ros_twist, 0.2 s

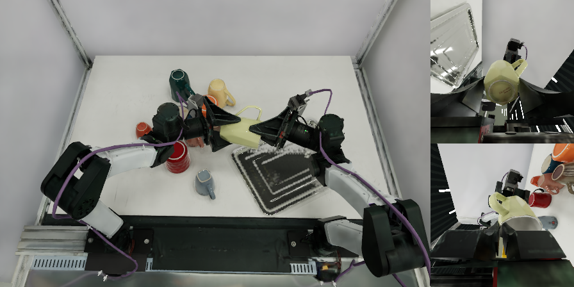R 253 -92 256, 42 91 3, 7 0 -100, 8. L 273 -37 220, 32 -94 -12, 20 -5 98, 81. Camera -182 -6 940, 49 3 -87, 2 -100 -2

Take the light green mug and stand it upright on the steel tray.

right_twist: {linear: {x: -0.002, y: 0.002, z: -0.001}, angular: {x: 0.02, y: 0.00, z: 0.00}}
right_gripper: {position: 0.000}
left_twist: {linear: {x: -0.002, y: -0.001, z: 0.000}, angular: {x: -0.01, y: -0.01, z: 0.02}}
left_gripper: {position: 0.045}
